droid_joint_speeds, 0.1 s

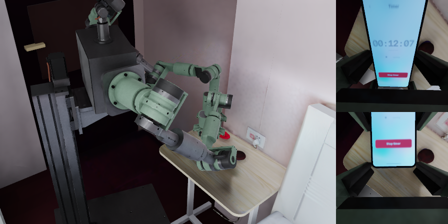R joints 138 -96 -121 -75 31 87 -3, 519 23 152, 20 33 -92, 84 -55 -1, 75. L joints 36 107 -52 -60 -27 103 -117, 560 86 157, 1 2 -100, 84 -55 0, 74. Torso joints 688. Base. Camera -177 -1266 1290, 29 77 -56, 94 -35 0

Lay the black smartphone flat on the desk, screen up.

[0.03, -0.01, 0.00, 0.05, 0.01, 0.00, 0.00, 0.00, 0.00, 0.00, 0.00, 0.00, 0.02, 0.00, -0.01, 0.20, 0.000, 0.000, 0.000, 0.00]
